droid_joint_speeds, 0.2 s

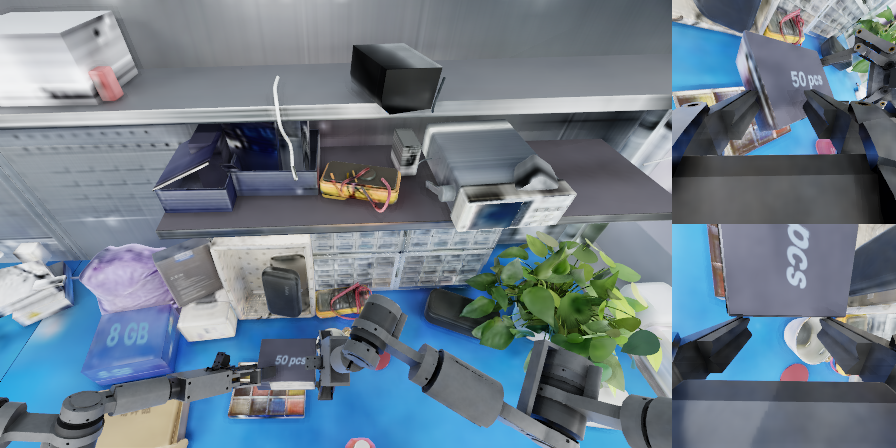R joints 129 -105 -128 -72 7 83 -31, 432 44 121, 33 23 -92, 94 0 34, 72. L joints 82 54 -18 -106 29 30 -112, 410 181 149, 41 -63 -66, -31 -77 56, 51. Torso joints 111. Base. Camera 104 4 926, 72 0 -70, -1 -100 -1

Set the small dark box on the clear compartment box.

[0.10, -0.05, -0.17, 0.21, 0.06, -0.13, 0.14, 0.01, 0.18, -0.02, -0.12, 0.11, 0.19, -0.17, -0.08, 0.33, 0.000, 0.000, 0.000, 0.00]
